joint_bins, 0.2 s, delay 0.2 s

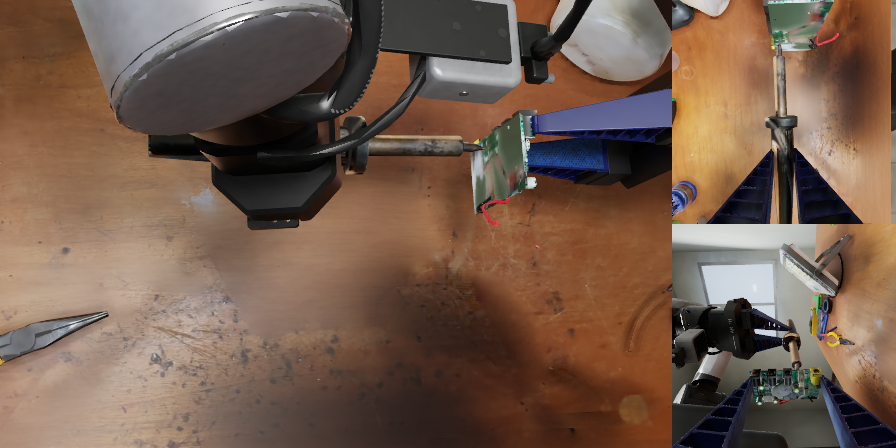R joints -20 -33 17 -76 -126 81 -103, 301 -40 190, 0 100 -1, 0 -1 -100, 67. L joints -57 63 -48 -124 83 76 110, 297 89 187, -1 -38 -93, -100 1 1, 21. Camera 154 201 709, 18 -24 -95, -5 -97 23

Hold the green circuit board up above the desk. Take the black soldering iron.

128 128 128 128 128 128 128 65 127 126 128 129 127 129 127 0
